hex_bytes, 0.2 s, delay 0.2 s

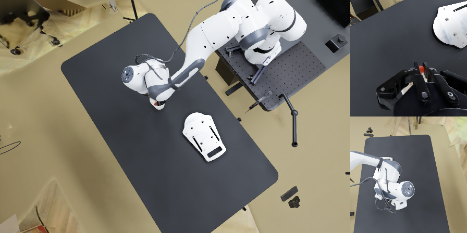R -51 1155 399, 41 91 4, 10 0 -99, 16. Camera 1284, 0 97 25, 100 0 0

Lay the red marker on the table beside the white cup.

872800739800800800FFA
